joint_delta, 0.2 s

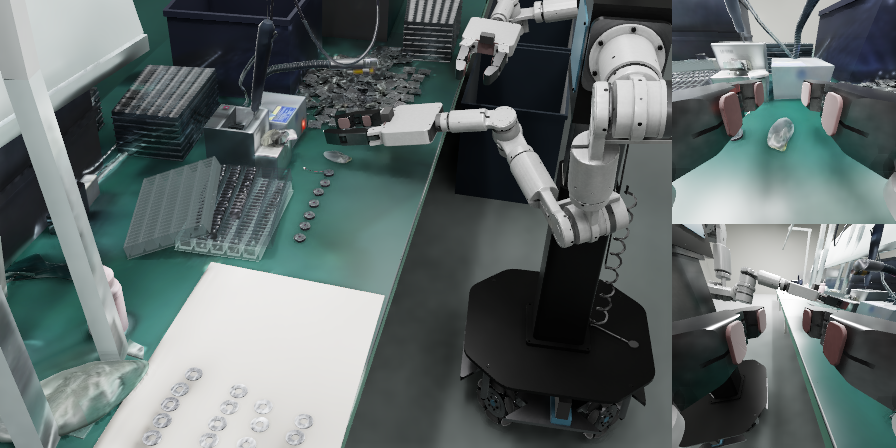R joints 85 -43 86 79 -49 83 -106, 319 -301 132, 18 97 -14, 98 -18 0, 69. L joints -84 -110 157 -88 80 62 -66, 659 -9 85, 96 -13 -24, -14 -99 -4, 70. Torso joints 190. Base. Camera 282 1896 1165, 16 -80 -58, -98 -19 0

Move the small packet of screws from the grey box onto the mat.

R500500500500500500500499 L505496509483497510519498 B500500500
